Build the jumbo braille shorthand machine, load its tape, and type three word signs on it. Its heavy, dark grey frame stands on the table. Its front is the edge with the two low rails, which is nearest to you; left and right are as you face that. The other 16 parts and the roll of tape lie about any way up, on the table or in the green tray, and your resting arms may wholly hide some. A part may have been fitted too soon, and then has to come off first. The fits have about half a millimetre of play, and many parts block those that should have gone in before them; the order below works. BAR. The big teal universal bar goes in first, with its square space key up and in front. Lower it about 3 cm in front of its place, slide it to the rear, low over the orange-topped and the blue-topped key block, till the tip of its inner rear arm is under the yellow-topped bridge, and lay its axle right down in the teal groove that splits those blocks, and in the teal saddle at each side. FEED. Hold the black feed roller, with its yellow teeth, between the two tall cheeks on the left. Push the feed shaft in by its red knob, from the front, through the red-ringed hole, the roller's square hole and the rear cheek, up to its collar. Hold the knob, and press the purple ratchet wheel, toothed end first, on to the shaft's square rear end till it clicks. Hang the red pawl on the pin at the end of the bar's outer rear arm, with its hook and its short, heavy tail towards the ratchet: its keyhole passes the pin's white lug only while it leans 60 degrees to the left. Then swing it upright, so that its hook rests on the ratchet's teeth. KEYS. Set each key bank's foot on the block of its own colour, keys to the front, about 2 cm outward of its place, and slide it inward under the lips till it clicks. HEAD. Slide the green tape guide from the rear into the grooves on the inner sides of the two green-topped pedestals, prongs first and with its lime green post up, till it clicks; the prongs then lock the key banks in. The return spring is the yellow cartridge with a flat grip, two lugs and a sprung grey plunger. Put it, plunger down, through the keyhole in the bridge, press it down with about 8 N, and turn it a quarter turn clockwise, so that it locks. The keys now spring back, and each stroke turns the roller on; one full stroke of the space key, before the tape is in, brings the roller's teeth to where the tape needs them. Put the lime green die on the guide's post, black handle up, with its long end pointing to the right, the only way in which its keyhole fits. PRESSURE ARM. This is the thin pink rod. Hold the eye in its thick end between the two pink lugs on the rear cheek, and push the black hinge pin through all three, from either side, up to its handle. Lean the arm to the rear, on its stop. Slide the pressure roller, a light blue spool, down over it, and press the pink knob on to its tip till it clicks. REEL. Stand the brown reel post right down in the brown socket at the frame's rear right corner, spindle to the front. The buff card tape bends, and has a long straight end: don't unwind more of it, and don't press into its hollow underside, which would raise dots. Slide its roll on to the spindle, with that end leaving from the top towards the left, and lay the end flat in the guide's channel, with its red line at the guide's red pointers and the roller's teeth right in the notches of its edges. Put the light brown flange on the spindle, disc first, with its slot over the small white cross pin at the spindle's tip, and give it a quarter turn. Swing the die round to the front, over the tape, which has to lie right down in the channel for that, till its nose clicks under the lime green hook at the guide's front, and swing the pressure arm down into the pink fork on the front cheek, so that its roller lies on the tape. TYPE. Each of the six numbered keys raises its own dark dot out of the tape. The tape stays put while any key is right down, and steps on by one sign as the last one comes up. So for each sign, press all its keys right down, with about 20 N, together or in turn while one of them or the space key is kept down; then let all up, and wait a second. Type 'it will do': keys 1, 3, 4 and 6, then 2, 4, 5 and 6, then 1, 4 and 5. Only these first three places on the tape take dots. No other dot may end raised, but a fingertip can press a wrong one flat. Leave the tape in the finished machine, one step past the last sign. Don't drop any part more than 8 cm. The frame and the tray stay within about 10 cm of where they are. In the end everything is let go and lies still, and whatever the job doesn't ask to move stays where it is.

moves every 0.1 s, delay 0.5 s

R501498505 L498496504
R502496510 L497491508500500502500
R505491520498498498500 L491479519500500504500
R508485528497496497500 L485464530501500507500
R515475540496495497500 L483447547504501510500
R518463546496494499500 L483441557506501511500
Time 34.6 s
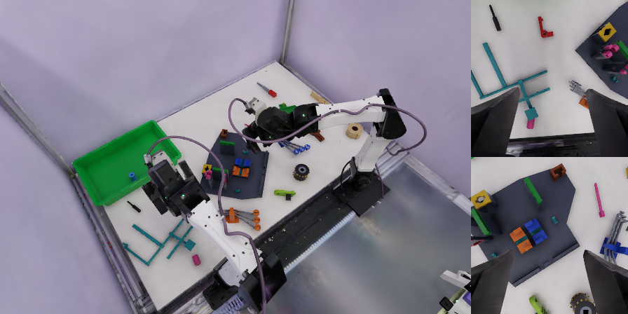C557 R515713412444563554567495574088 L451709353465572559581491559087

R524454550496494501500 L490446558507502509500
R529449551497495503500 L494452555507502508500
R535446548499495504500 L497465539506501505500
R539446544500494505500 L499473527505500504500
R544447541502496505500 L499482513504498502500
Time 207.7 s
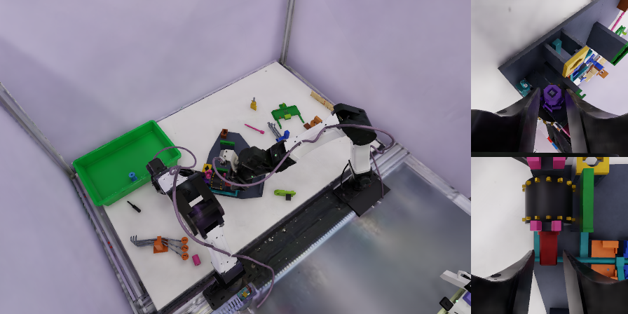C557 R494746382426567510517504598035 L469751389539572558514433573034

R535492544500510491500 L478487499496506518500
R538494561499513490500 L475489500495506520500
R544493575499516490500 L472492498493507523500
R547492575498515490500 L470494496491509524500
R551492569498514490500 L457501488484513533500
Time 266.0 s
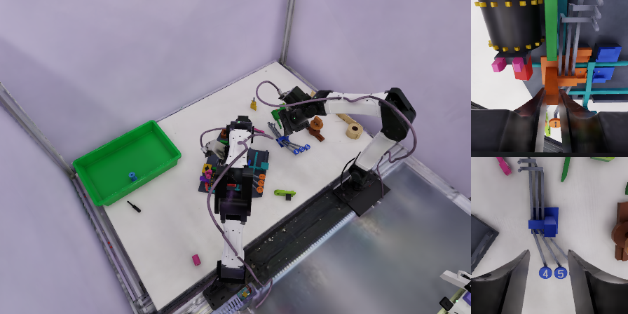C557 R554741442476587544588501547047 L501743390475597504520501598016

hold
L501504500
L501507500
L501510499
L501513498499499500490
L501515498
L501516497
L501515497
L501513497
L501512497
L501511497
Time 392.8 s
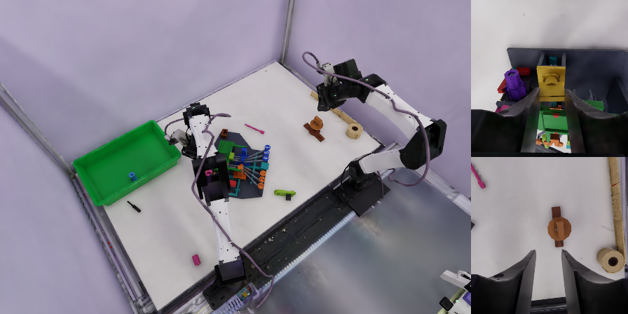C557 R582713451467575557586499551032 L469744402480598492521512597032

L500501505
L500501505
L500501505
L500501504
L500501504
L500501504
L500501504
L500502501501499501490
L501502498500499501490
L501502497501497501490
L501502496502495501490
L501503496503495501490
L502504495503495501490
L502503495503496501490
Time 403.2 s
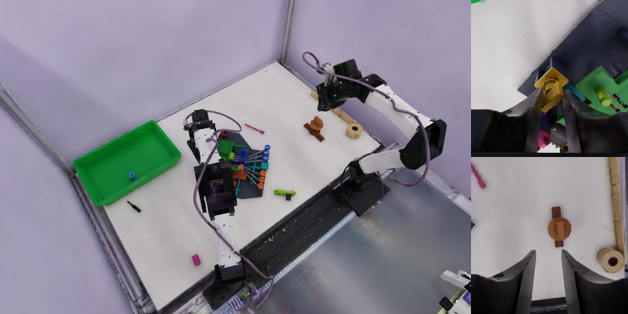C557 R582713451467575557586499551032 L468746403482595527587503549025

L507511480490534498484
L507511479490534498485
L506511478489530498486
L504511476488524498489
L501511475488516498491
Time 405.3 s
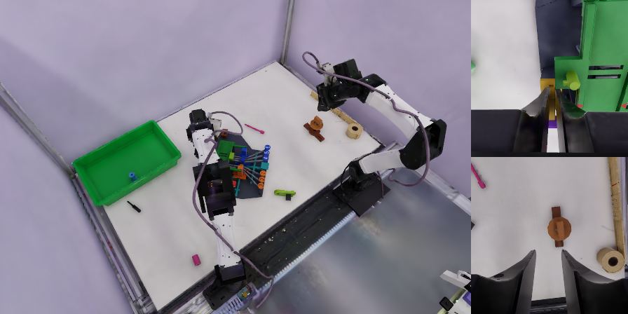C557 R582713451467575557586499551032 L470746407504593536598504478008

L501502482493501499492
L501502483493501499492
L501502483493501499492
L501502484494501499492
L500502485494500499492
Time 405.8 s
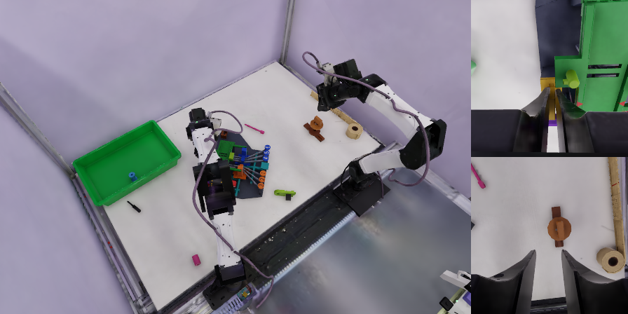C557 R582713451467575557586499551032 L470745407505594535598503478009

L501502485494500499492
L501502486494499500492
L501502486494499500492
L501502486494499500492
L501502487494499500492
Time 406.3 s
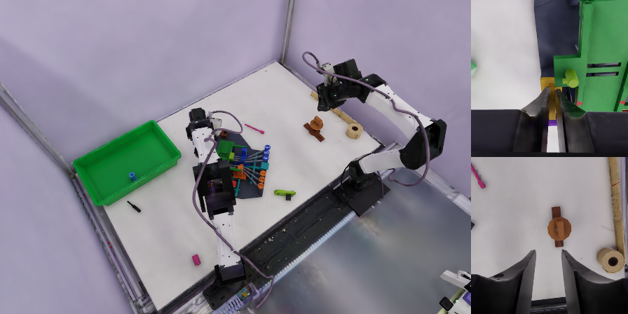C557 R582713451467575557586499551032 L470745407505594535597503476009

L501502487495499500492
L501502487495499500492
L501502487495498500492
L501502487495498500492
L501502487495498500492
L501502487495498500492
L501502487495498500492
L503502496498500500514
L505501504501501499512
L505495504501501499511
L506490517507500498500
L507485525510497498500
L507483527511495498500
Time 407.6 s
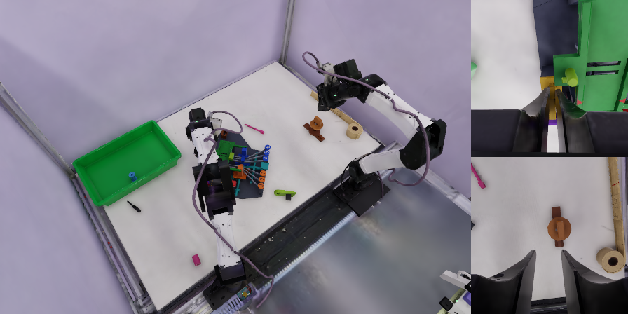C557 R582713451467575557586499551032 L470745407506594535597503475009

L500500500500500500500
L500500500
L502505502
L504506513504499499500
L507506522508498498500
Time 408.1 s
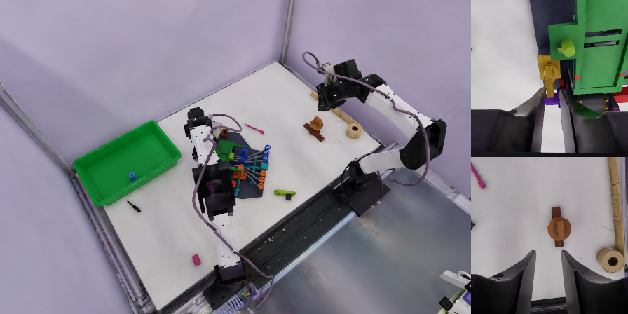C557 R582713451467575557586499551032 L469742400505597525596502473020

L507505526510498498500
L507505527510498498500
L507505527510498498500
L507502526510498498525
L506499525510498498525
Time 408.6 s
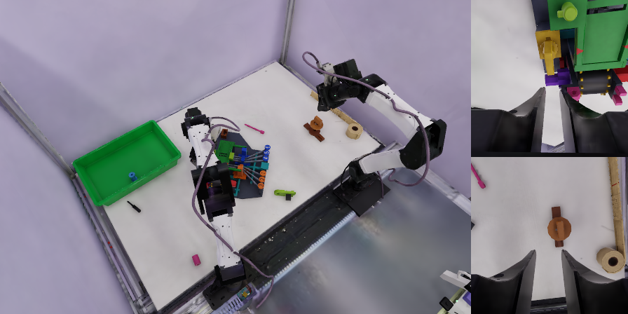C557 R582713451467575557586499551032 L467739393503598517596502471020

L505493523510496499519
L511488520510495497500
L512482518511492497500
L512476516512489498500
L513462512515476497500
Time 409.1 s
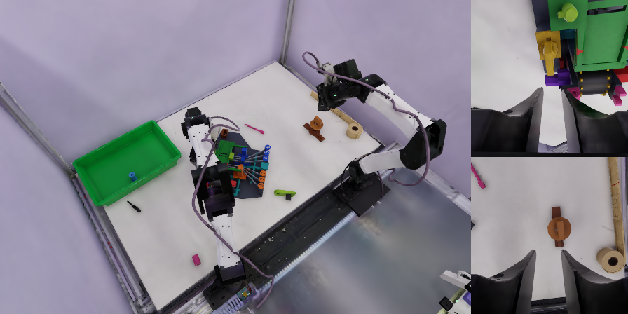C557 R582713451467575557586499551032 L466739394502598518596503472034

L513452508517463496500
L510451508518444494500
L506455508518430492500
L505471515515424489500
L504485522514423487500
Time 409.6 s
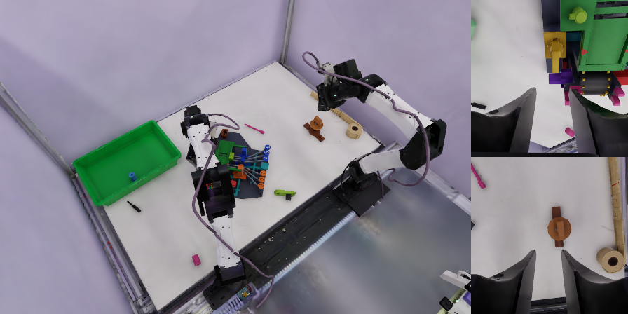C557 R582713451467575557586499551032 L466736395500598521597504478044

L501500530512427488500
L498510534510430489500
L497526538505443492500
L496542540500455494500
L496550535497466496500
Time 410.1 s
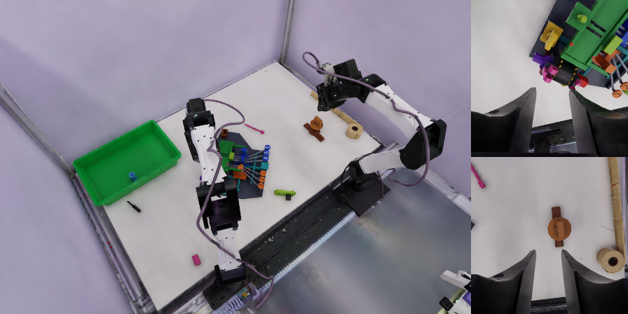C557 R582713451467575557586499551032 L472719392488594531591498542044

L496550530496473498500
L495540526498479500500
L495531525500483501500
L495526523501487502500
L496526521501489502500
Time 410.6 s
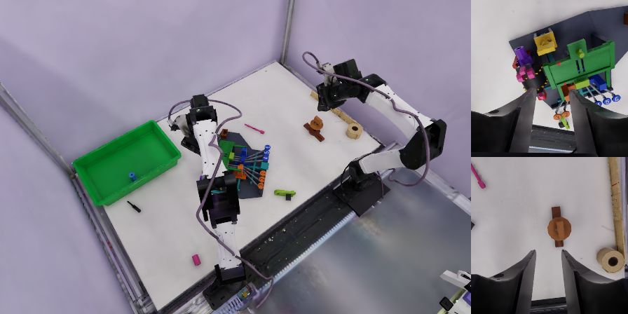C557 R582713451467575557586499551032 L474723398479595521544490589044

L495524519501491502500
L494523518502493503500
L494519517503495503500
L494516517503496503500
L494516517503497503500
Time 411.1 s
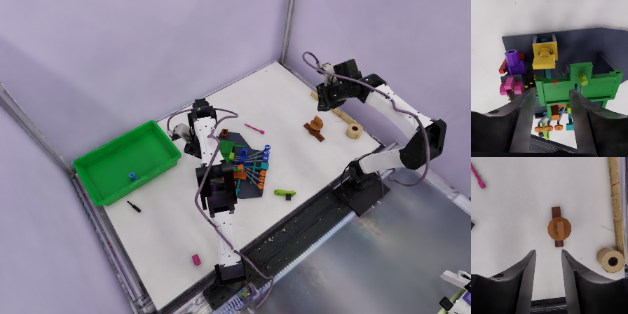C557 R582713451467575557586499551032 L473733401478597510524496597044

L495516516503497503500
L495516517503498503500
L495516517503498503500
L495515516503498503500
L496511513503498502500
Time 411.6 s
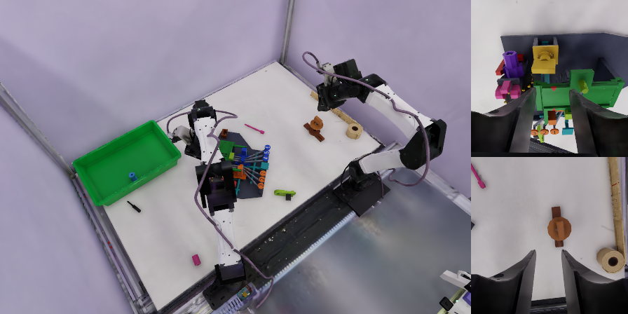C557 R582713451467575557586499551032 L473736402478597507520497598044

L498504509503499501500
L500500505
hold
hold
hold
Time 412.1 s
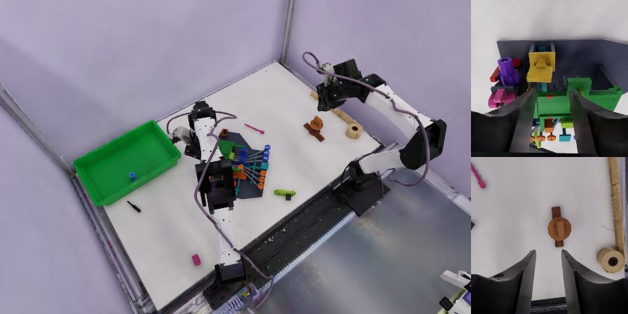C557 R582713451467575557586499551032 L472739404476597507518497598044

hold
hold
hold
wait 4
L499498494498501500500
L496495484495502501500
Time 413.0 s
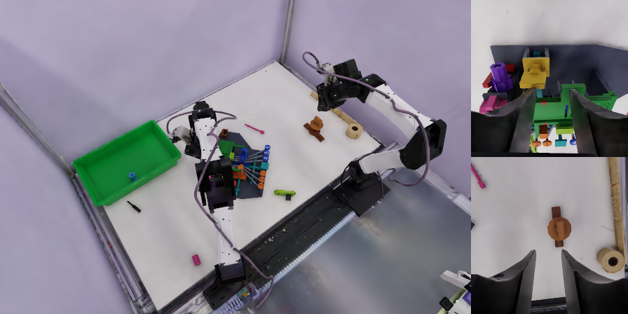C557 R582713451467575557586499551032 L471740406475596509517496598044

L495494478493502501500
L495494479493502501500
L495492482494502501500
L497492484495502502500
L497492484495502502500
L497492484495502502500
L495492484495502502500
L496493486496502501500
L497494491
L497494497
L497496501
L497499503
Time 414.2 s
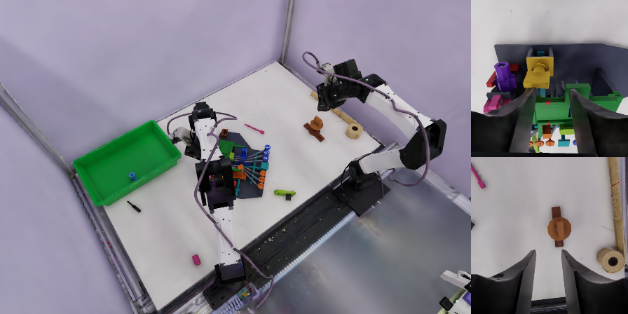C557 R582713451467575557586499551032 L472740403475597506518499598045

L498501503
L499501503
L500501504
L500501504
L500501504
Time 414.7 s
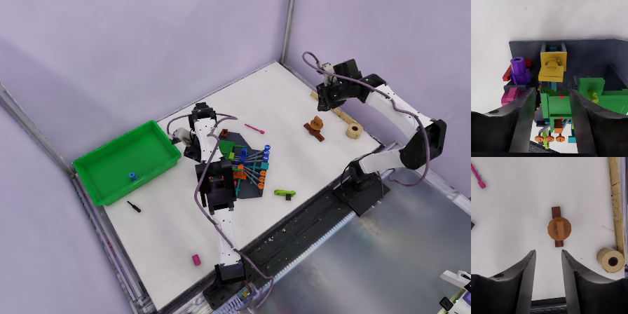C557 R582713451467575557586499551032 L471738400475597502521503598045

L500501504
L500501503
L500501503
L500501502
hold
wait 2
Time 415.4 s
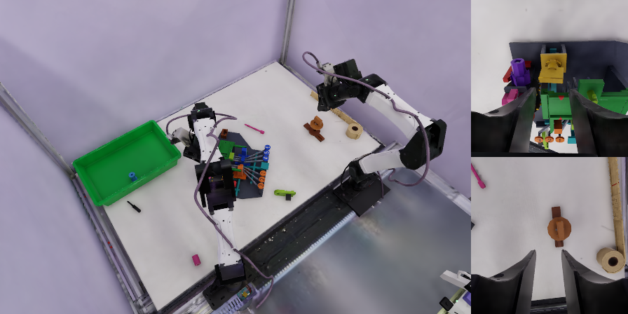C557 R582713451467575557586499551032 L471738400475597503520503598045

L500504500
L499507500
L498512501
L498517499
L498518499
L498518499
L498514500
L498513500
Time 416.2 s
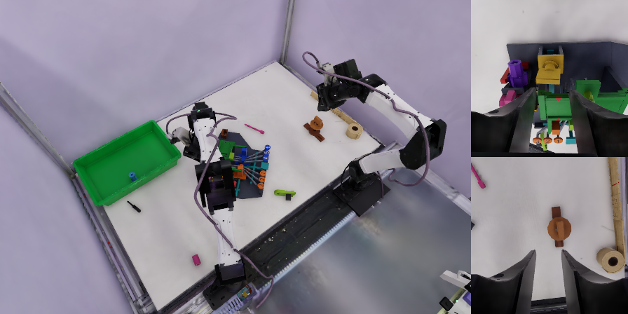C557 R582713451467575557586499551032 L471739401474597504520501598045

L499510500
L500508499
L501507498
L501507497
L501507497497501499500
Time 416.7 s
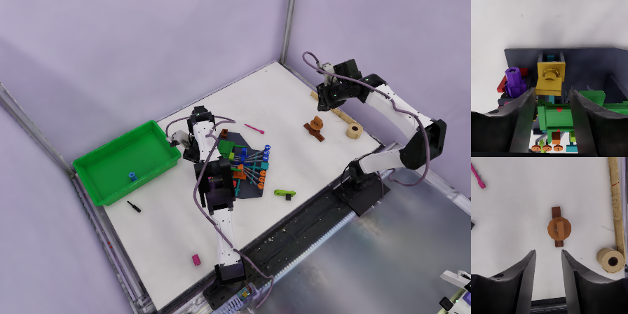C557 R582713451467575557586499551032 L470743401474597504519501598045

L501507497497501499500
L501507497497501499500
L501507497
L501507497
L501506497
L501504497
L501502498
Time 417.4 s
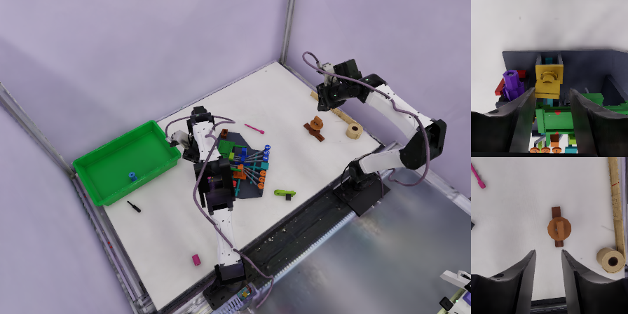C557 R582713451467575557586499551032 L469743401474596505519500598045

L501500498
L501500498
hold
hold
hold
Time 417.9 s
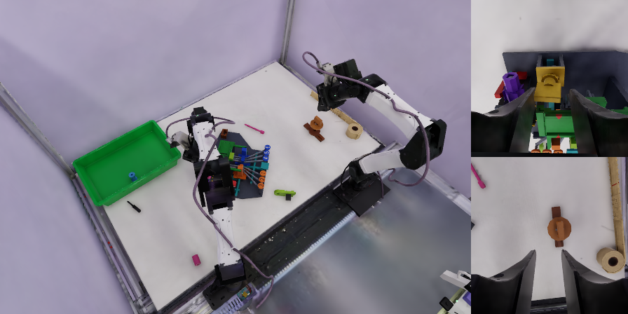C557 R582713451467575557586499551032 L469745401474597504520502598045

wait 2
L500500500501500500460
L500500500501500500460
L500499501501500500466
L500499500500500500469
L500499500501500500469
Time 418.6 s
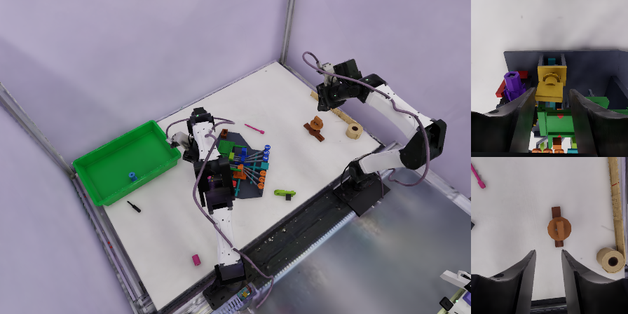C557 R582713451467575557586499551032 L469745401475597503520502598045

L500499500501500500469
hold
hold
hold
hold
L502508499498500499490
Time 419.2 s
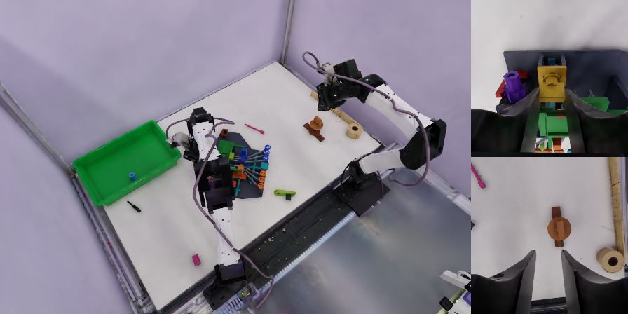C557 R582713451467575557586499551032 L469745401475597503520502598032

L503517497495501499490
L504522495494501499490
L505528492492501498490
L506531491491501498490
L506531489490501497490
L506530489490499497490
L506529489489498498490
L506528489489501497490
L506528489490505497490
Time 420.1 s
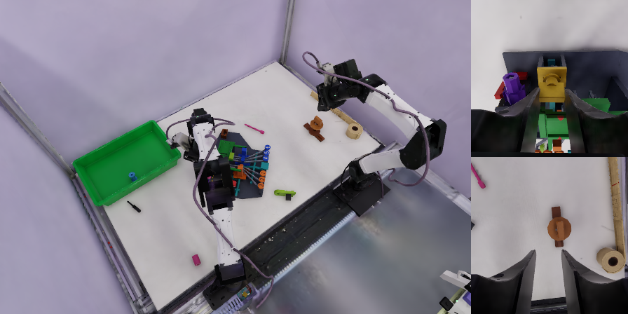C557 R582713451467575557586499551032 L469746401475597504520502598032

L505528490490512497490
L504528490490518497490
L505527489490523497490
L504526490491527497490
L504525490491529497490
L504524490491530497490
L503515494493523499490
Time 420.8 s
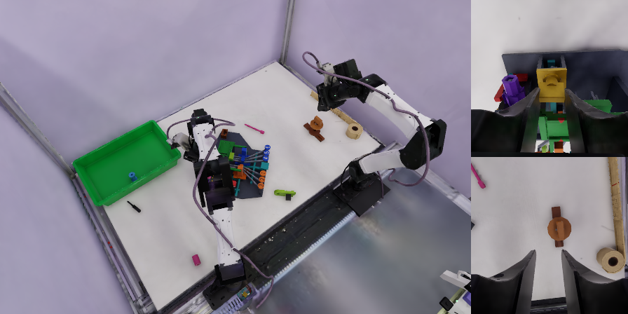C557 R582713451467575557586499551032 L469747401475597504524502597032

L502507498496517500490
L502507497496510500490
L502508497496506499490
L501508496497503499490
L501508496497502499490
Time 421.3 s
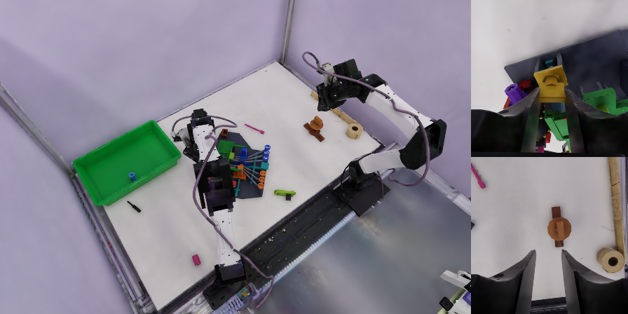C557 R582713451467575557586499551032 L469747401477597511549502587031

L502508496497501499490
L502508496497501499490
L501508496497501499490
L502508496497501499490
L502508496497501499490
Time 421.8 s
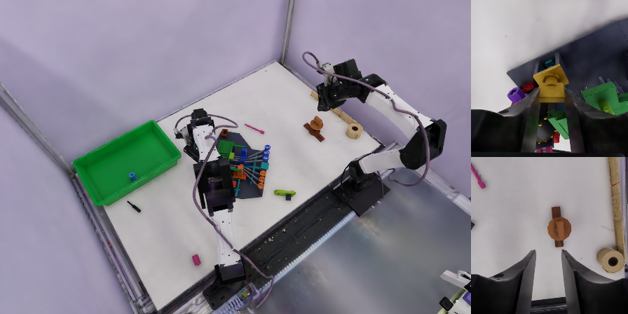C557 R582713451467575557586499551032 L469747401479597513560502580031

L501508496497500500490
L501508496497500500490
L501508496497500499490
L502508496496500499490
L502513494495504499490
L502518491494507499490
L503519491494518499490
L503520491494527499490
L504520491493537499490
L504520492493543498490
L504520492492546498490
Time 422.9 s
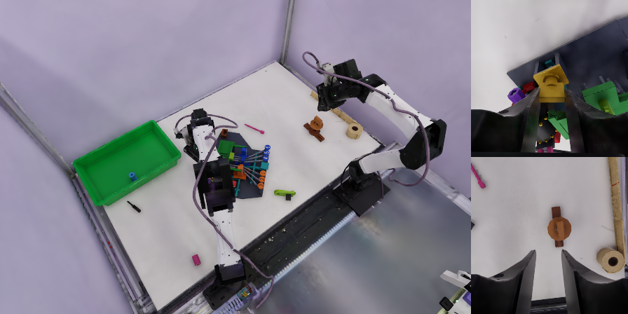C557 R582713451467575557586499551032 L469747401479597514562502579032

L504520491492548498490
L504521491493548499490
L504521491493547499490
L504521491493544499490
L503521491493540498490
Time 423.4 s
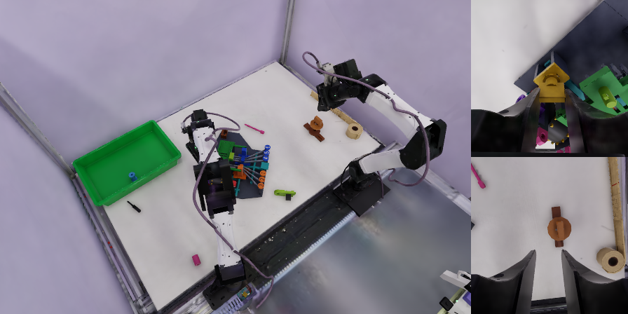C557 R582713451467575557586499551032 L469747401484596521584502554031

L503519492493533498490
L502517493494526498490
L501512495495516499490
L500507498497508500490
L500501500498503500490
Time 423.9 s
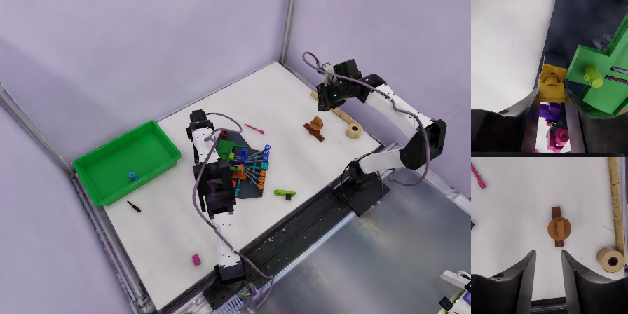C557 R582713451467575557586499551032 L469747402496596526600503505031

L501495502499500500490
L501494502
L501494502
L501496502
L501496502
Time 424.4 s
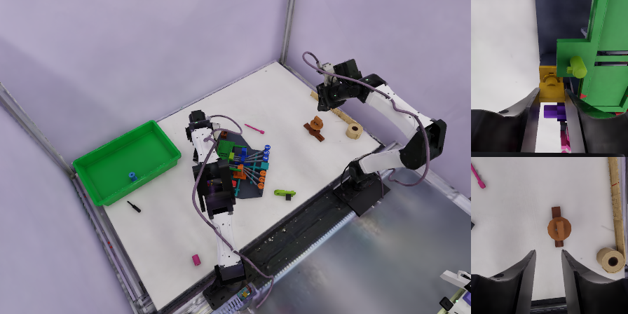C557 R582713451467575557586499551032 L469747402502596527598503481031

L501497502
L501498502
L501498502
L501498502
L501498502
L501498502
L501498502
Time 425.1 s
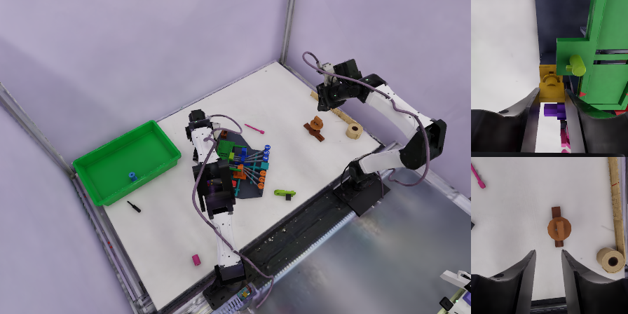C557 R582713451467575557586499551032 L469746402502596526598503480031

L501498501
L501498501
L500499501
hold
hold
hold
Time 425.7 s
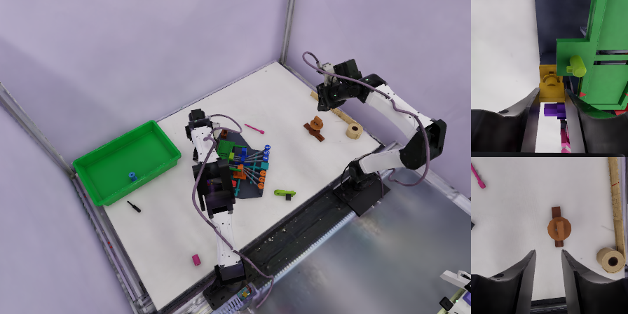C557 R582713451467575557586499551032 L469746402502597526598503480031

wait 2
L501500501500500500514
L501501500500501500509
L501495500500501500509
L501490501
L499479501
L498471501
L502469500503503500500
L508469500503506501500
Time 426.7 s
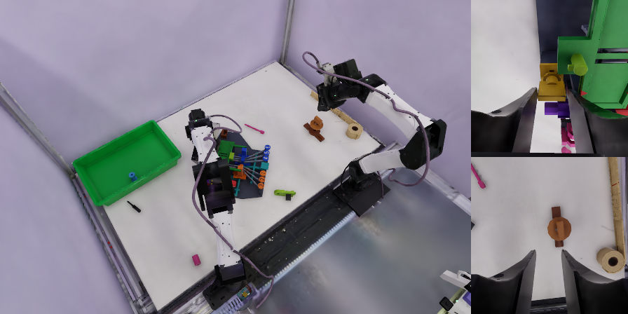C557 R582713451467575557586499551032 L468746401502597524598503480041

L518463500506516503500
L525451501511525505500
L543444504514544509491
L557439506516559512491
L572454508513569512483
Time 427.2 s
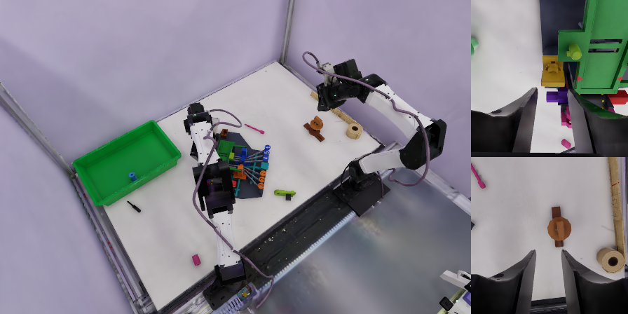C557 R582713451467575557586499551032 L468738402501597525598504481041

L581473508508574511489
L585498504502572509481
L585513502497570508488
L577532501493559505486
L569546501489548504493
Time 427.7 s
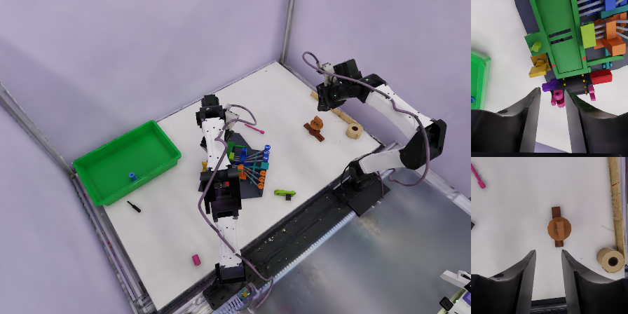C557 R582713451467575557586499551032 L480725403504595531583514447031

L551552498488535502491
L538547498489527501500
L526537499491521500500
L521530499493517499500
L518525499495514498500
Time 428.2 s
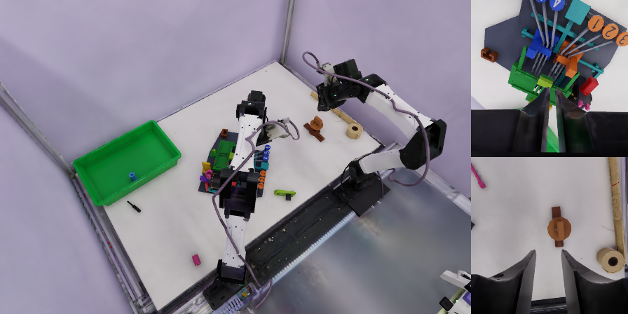C557 R582713451467575557586499551032 L512723406516596522517519403005

L517523496495512497500
L515520497496510497500
L512520497497507497500
L510518497497506497500
L509515497498505496500
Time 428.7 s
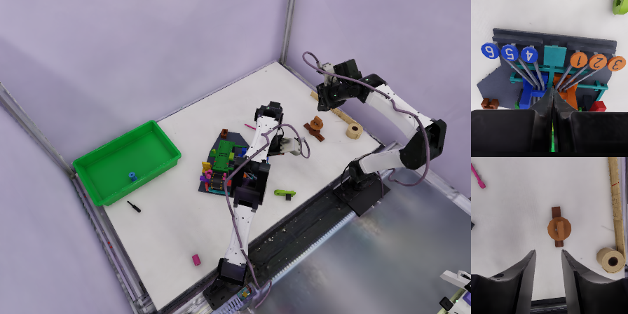C557 R582713451467575557586499551032 L523739405514599504490505401000

L509513498498504496500
L508513497498504496500
L508511498498504496500
L508511498498504496500
L507509498498503497500
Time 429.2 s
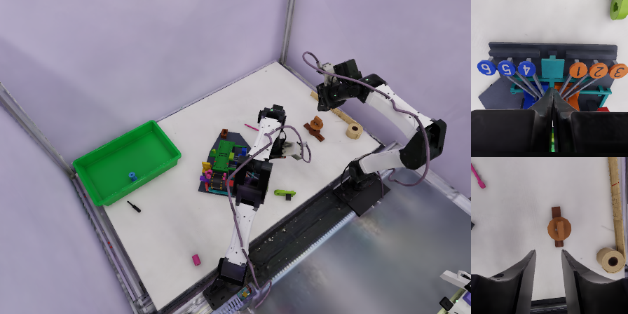C557 R582713451467575557586499551032 L525743405514599501484503401000

L506507499499502498500
L504505499
L502503499
hold
hold
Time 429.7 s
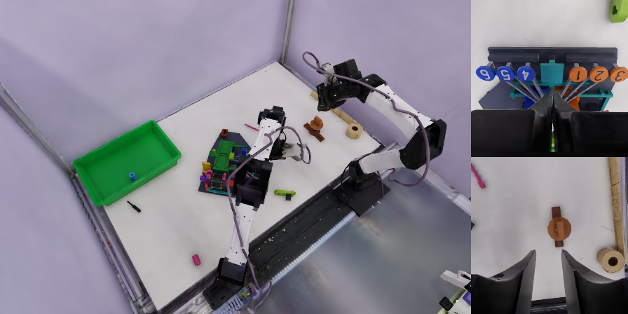C557 R582713451467575557586499551032 L526744405516599500482503402000

hold
hold
hold
hold
L499503499
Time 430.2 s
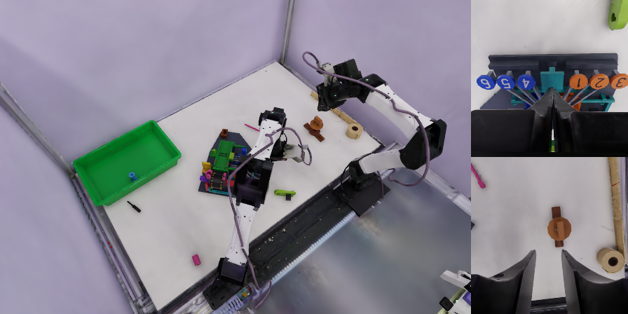C557 R582713451467575557586499551032 L527746405518598499480502402000

L499506499
L499510499
L500510501
L501509502
L502508503
L502514501500500500500
L502520499498500500500
L503527497496500501500
L503534494495500501500
L502545489491500502500
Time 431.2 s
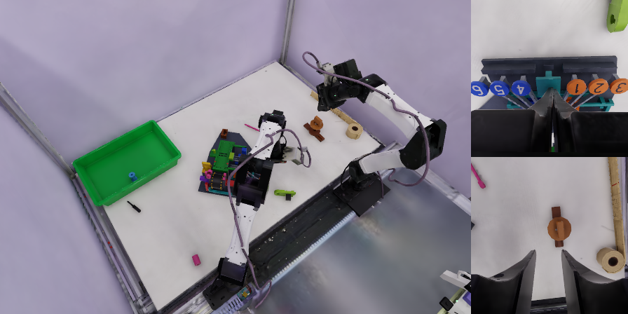C557 R582713451467575557586499551032 L527749403517599497480501402000

L500556483488500503500
L499554484487499503500
L499551484488499503500
L498547486489499503500
L497545486489499503500
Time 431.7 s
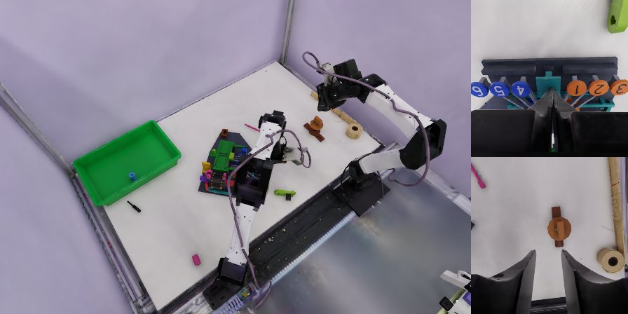C557 R582713451467575557586499551032 L527749403517598498480501402000

L497543486489499503500
L496542486489499503500
L496543485488499503500
L496543485488499503500
L496543485488499503500
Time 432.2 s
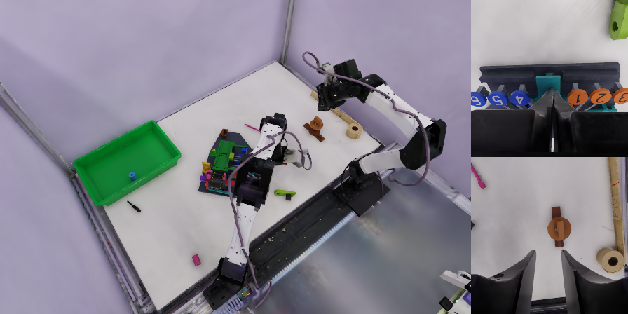C557 R582713451467575557586499551032 L529752403517598497479501402000

L496543485488499503500
L497528492493499502500
L498513499498499501500
L498514499
L498514499
L498515499497499501500
L498515499497499501500
L499515499
L499514499
L498515499497499501500
L498515499
L499515499
L499515499497499501500
L499515499
L499515499
L499515499
L497533490492499502500
L495552481486499504500
L495551482486499503500
L495549482486499503500
L496548483487499503500
L496548483487499503500
L496548482487499503500
L496547484487499503500
L496547484487499503500
L496547484487499503500
L495548482487499503500
L495549482486499503500
L497530491492499502500
L499511501499499501500
L499514499
L498515499
L498515499497499501500
L498515499497499501500
L498515499497499501500
L498515499497499501500
L499515499497499501500
L499515499497499501500
L498515499497499501500
L498515499497499501500
L498515499497499501500
L499515499497499501500
L499515499497499501500
L495499502499498500500
L492484506502498500500
L493473505
L495465504
L495469503
L494477500
